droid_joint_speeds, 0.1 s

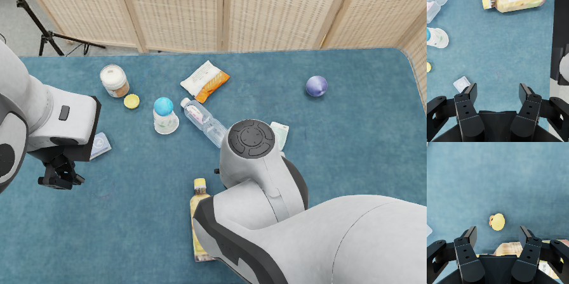R joints 16 -2 14 -156 0 155 68, 347 -47 93, 0 0 -100, -99 -13 0, 60. L joints 0 -40 1 -154 -1 113 44, 327 251 299, -2 -2 -100, -100 -4 2, 60. Camera 166 -6 836, 38 3 -93, 8 -100 0

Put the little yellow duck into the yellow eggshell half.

[-0.02, -0.38, -0.06, -0.06, 0.15, -0.32, -0.09, 0.29, -0.10, 0.07, -0.13, -0.08, -0.10, 0.15, -0.16, 0.30]
